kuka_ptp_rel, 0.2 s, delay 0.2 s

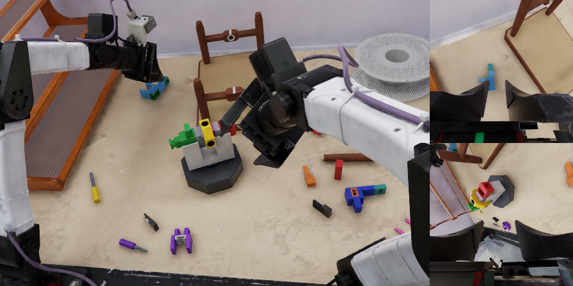R joints 32 68 51 -33 -6 63, 237 -94 158, 47 42 -77, -32 -73 -60, 77. L joints -7 125 92 -5 17 10, 563 187 76, 69 -39 -61, -45 -89 6, 40. Camera -250 -196 701, 65 21 -73, 14 -98 -16

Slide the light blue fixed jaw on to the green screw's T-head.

R: GRIP(76.4)
L: PTP_REL {A1 -0.42, A2 2.69, A3 3.33, A4 -0.91, A5 -1.55, A6 -0.22}
L: GRIP(39.5)
